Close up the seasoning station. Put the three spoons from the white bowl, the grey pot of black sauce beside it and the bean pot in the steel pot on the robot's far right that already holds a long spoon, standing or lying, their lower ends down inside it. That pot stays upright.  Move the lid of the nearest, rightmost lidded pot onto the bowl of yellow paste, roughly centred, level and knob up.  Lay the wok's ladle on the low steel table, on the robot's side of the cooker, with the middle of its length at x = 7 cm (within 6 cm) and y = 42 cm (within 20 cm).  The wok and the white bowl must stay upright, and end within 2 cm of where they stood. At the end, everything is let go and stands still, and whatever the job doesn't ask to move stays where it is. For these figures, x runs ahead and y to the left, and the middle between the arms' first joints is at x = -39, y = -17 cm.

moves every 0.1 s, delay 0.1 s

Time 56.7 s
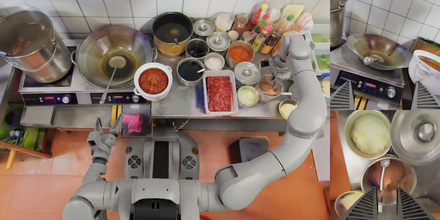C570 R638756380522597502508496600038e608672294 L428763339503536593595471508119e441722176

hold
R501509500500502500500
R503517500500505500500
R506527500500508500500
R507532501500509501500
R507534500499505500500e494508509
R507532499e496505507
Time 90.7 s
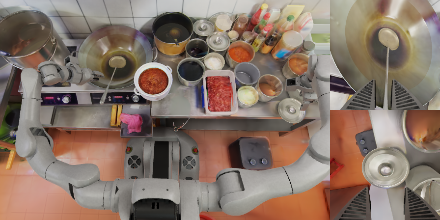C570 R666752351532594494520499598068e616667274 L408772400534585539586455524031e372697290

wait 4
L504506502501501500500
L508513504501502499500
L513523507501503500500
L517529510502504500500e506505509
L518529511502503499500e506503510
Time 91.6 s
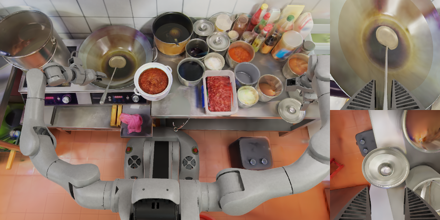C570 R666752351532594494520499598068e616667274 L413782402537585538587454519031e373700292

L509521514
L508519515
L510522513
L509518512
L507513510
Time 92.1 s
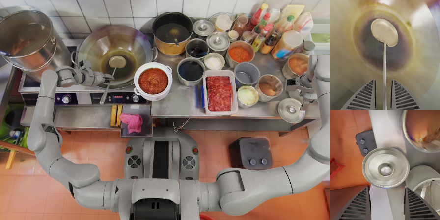C570 R666752351532594494520499598068e616667274 L418792407537584539587453518031e377703296

L503506507500500500469
L500501504500500500469
L499499502501500500489
L499499501501500501491
L498500501501500501491
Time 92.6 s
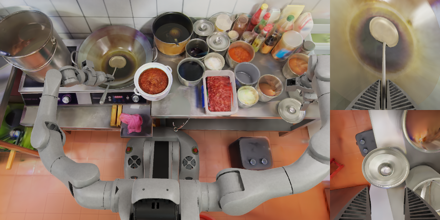C570 R666752351532594494520499598068e616667274 L419794408537584539587453518010e378704299

L498499502500499500491
L499499502
hold
hold
hold
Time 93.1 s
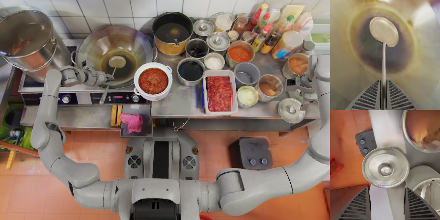C570 R666752351532594494520499598068e616667274 L419794409537584539587454518010e377704297

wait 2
L499496499502499501491
L498492499503498502491
L494489495505497504491
L491484493508495506491
L488482488509494508491
L486485483509493509491
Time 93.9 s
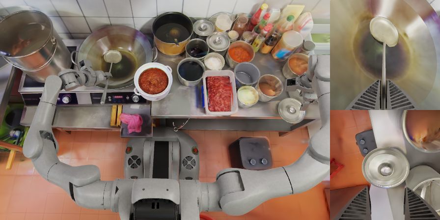C570 R666752351532594494520499598068e616667274 L416784409527581553588457519010e371702286

L484485480511493510491
L482486477511493510491
L483491476509493510491
L484494478508494509491e495487470
L488498482506496507491e497503475
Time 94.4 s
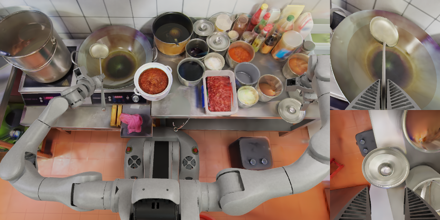C570 R666752351532594494520499598068e616667274 L408769404508568573591466522010e365694268

L491513478502496505491
L493513477503496505491
L490503481506495506491e499530473
L482512468510490506491e501552457
L476513460516485505491
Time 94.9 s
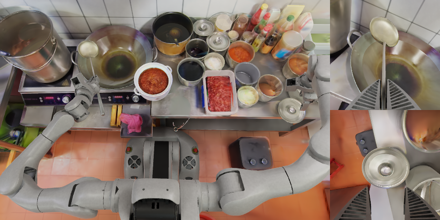C570 R666752351532594494520499598068e616667274 L400766396492557582592473528010e365703254

L473530449517481502491
L472541446516481499491
L469541450517481499491
L465540455518481500491e548565456
L463541463516480498491e556564467
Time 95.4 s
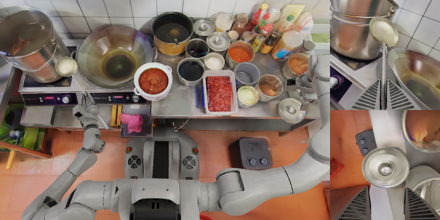C570 R666752351532594494520499598068e616667274 L386780375465530589583465544010e374728234

L462544469513479497491
L460544479506478494491
L459547486501477490491
L459547494499477488491e542533521
L461550499498478488491e543531529
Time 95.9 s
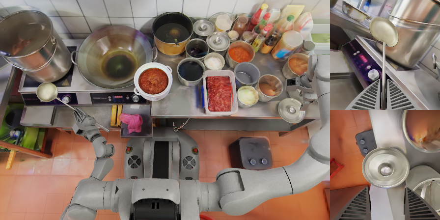C570 R666752351532594494520499598068e616667274 L362805362433526570553451569010e397752233

L463552502498479488491
L464552503498479489491
L466541504499481491491
L471534505499484492491e520507546
L480523506499489494491e516504534
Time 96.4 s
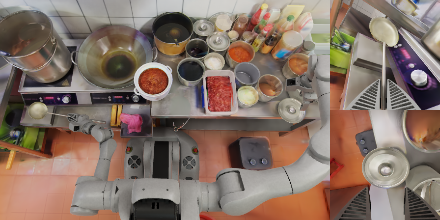C570 R666752351532594494520499598068e616667274 L342829360419542541516449584010e411761250

L493518508499494495491
L498507508
L500501505
L501499503
L501500502
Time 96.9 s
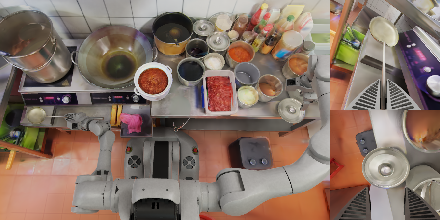C570 R666752351532594494520499598068e616667274 L340834362419546536509449585010e414762258

L501500502
L501500502
L501500502
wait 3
L501505502
L501511504
L500515504
L499515504
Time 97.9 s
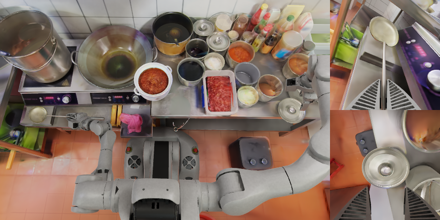C570 R666752351532594494520499598068e616667274 L341837363419546537510449586010e415761261

L499515503
L499514503501499501491
L499511503
L500509503
L499504501500499500521
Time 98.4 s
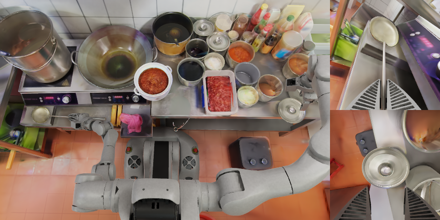C570 R666752351532594494520499598068e616667274 L341844365419545537511449585010e417760269

L499500499500499500521
L498499498500499500518
L498499498
L499499498
L499499499
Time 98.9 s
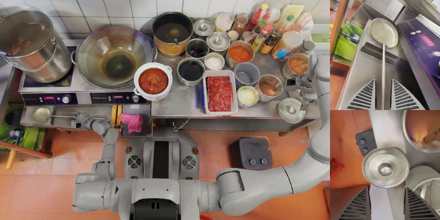C570 R666752351532594494520499598068e616667274 L341845365419545537510449585029e417760270

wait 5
L504497498
L508493496
L518486493
L525483490
L527479486500501500511
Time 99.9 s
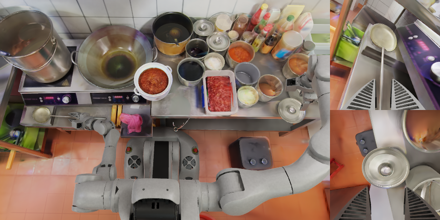C570 R666752351532594494520499598068e616667274 L345838363418545536509448585029e418762263

L525476484500501500511
L520476484499501500520
L515476485499501499515e515505466
L510481489500502500514e520504472
L511492490499501499508
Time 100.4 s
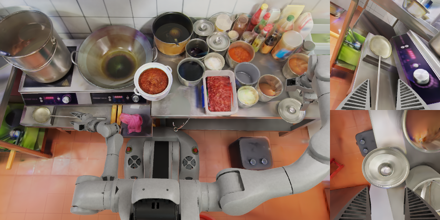C570 R666752351532594494520499598068e616667274 L353825356418544537510448585056e422764250

L507498495499501499505
L502500498e506501496
L502502499e506501498
L503502500
hold
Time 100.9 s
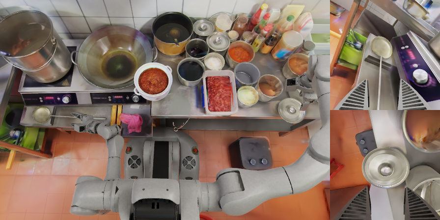C570 R666752351532594494520499598068e616667274 L354824355418545537510448585060e425764246

hold
hold
hold
hold
hold
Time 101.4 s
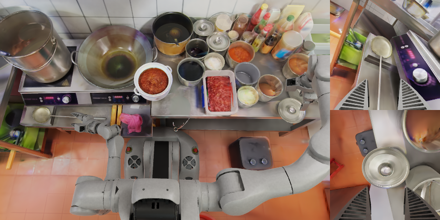C570 R666752351532594494520499598068e616667274 L355824355419545537510448585060e425764246

hold
hold
hold
hold
hold
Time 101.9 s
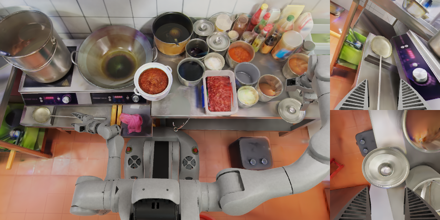C570 R666752351532594494520499598068e616667274 L355824355419545537510448585060e425764246

hold
hold
hold
hold
hold
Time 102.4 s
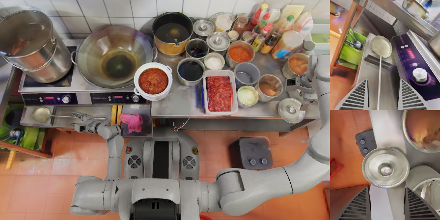C570 R666752351532594494520499598068e616667274 L355824355419545537510448585060e425764246

done
